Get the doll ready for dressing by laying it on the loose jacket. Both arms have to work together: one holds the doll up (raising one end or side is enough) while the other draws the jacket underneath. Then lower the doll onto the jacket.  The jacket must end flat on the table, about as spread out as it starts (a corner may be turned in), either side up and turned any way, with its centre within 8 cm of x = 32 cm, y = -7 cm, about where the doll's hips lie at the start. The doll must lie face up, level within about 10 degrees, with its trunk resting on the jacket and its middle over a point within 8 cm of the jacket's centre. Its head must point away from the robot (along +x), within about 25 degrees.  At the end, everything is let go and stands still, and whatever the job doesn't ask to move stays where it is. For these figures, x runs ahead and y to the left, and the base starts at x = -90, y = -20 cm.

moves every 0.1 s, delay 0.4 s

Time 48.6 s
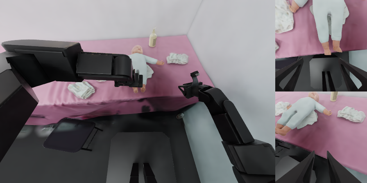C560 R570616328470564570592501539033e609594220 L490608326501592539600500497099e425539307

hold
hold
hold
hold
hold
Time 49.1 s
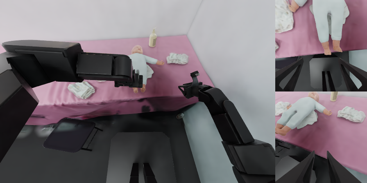C560 R570617328470564570592501539033e609594220 L490609326501592538600500497099e425539307

hold
hold
hold
hold
hold
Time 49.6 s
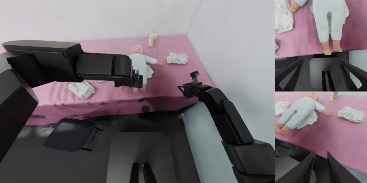C560 R570617327470564570592501539033e609594220 L490609326501592538600500497099e425539307

done
